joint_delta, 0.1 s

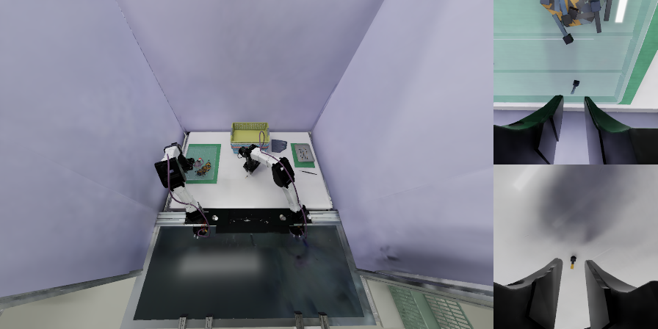R joints 40 131 110 -69 9 81, 324 -11 42, 11 -12 -99, -64 -77 2, 29. L joints 23 114 85 -64 7 111, 335 460 47, 0 -13 -99, -100 -3 0, 23. Camera -169 17 954, 52 -1 -85, -1 -100 1

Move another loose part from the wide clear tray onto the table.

R519498471527498518501 L498501473530499497501
